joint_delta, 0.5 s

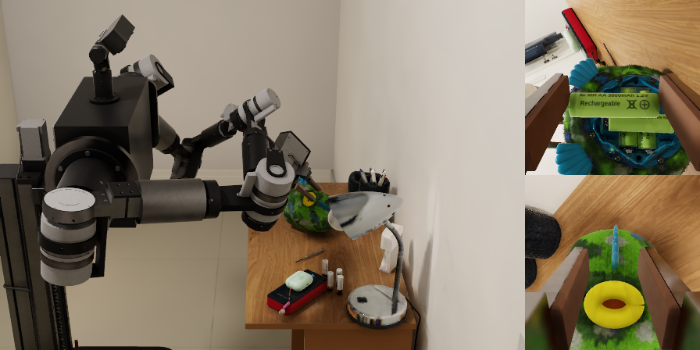R joints -8 110 19 -77 36 98 122, 501 84 137, 64 16 -75, -44 -73 -53, 26. L joints 59 61 -58 -118 -81 61 142, 403 205 72, 17 -92 -35, 33 38 -86, 49. Camera 376 -1780 1083, 0 90 -43, 100 0 0

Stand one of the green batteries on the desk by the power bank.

R560369371228431361359499 L358515504505428576398494
